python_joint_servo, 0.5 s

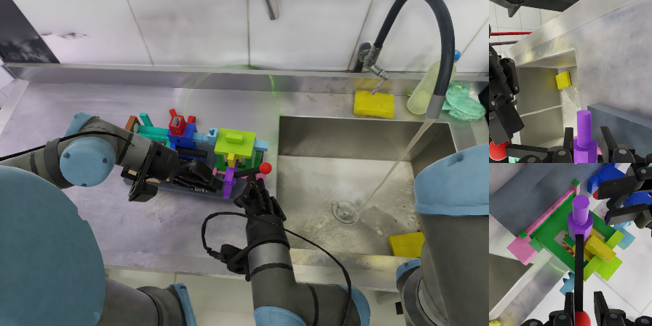R joints 4 -109 -154 15 18 -64, 362 36 400, 93 21 -29, 7 69 72, 22. L joints -63 -91 -134 -81 46 227, 365 133 356, -9 -80 -59, 6 59 -81, 27. Camera 73 10 1020, 47 8 -88, 9 -100 -4
right.servo_j([0.075, -1.905, -2.687, 0.264, 0.316, -1.124])
right.gripper.move(0.022)
left.servo_j([-1.105, -1.594, -2.347, -1.406, 0.798, 3.970])
left.gripper.move(0.027)

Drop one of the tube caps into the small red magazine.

right.servo_j([0.087, -1.877, -2.694, 0.211, 0.311, -1.089])
left.gripper.move(0.026)
